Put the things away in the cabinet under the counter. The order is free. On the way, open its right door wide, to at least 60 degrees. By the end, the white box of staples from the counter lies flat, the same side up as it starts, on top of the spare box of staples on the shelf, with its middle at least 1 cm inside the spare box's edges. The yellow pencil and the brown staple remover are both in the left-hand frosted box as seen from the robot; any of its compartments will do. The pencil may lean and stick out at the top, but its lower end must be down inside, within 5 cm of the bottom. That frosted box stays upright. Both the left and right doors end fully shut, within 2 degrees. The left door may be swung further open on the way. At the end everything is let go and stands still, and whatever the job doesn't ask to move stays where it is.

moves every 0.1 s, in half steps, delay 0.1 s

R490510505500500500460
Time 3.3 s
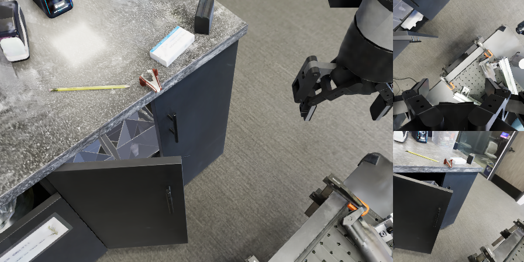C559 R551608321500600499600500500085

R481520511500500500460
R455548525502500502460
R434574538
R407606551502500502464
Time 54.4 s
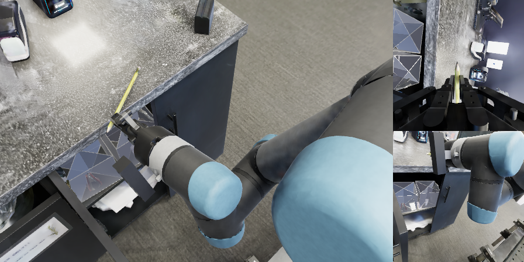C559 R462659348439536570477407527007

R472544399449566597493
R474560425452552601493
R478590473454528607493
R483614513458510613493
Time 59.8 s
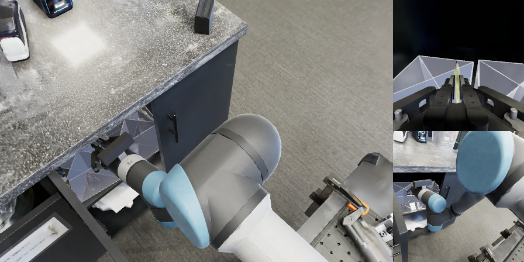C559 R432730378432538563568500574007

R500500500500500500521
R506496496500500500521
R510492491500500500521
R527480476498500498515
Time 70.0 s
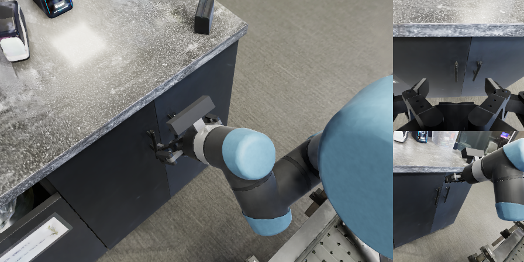C559 R491683357455572553575498566085

R500492498
R500494498
R500496500
hold
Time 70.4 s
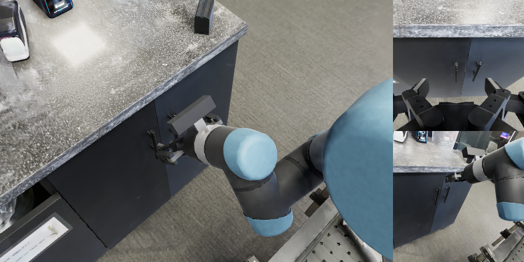C559 R491682357455572553575498566085

hold
hold
hold
hold
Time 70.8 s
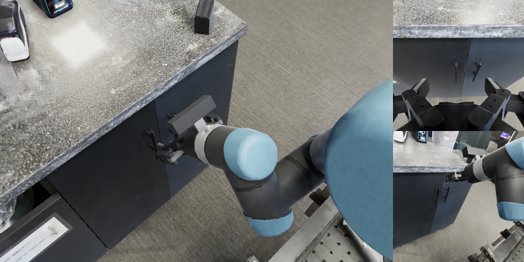C559 R491682357455572553575498566085

hold
hold
hold
hold
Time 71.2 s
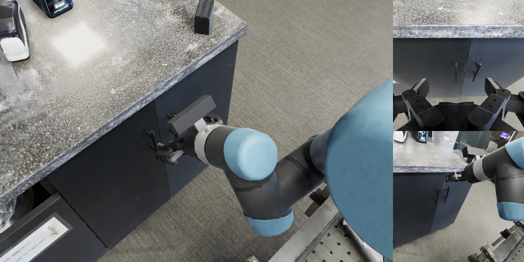C559 R491682357455572553575498566085

hold
hold
hold
hold
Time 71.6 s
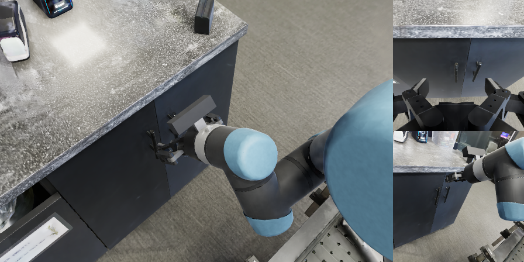C559 R491682357455572553575498566085

done
